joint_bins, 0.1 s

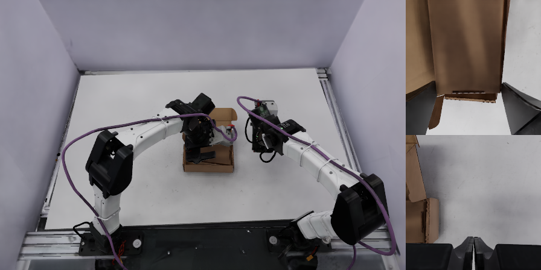R joints 27 78 60 -44 16 26, 285 -193 131, 53 -3 -85, -4 -100 1, 0. L joints -42 114 94 -56 15 48, 296 17 92, 0 -34 -94, -100 3 -1, 83. Camera -176 -4 969, 52 0 -85, -2 -100 -1

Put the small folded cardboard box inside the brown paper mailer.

128 128 128 128 128 128 0 128 128 126 130 128 128 219
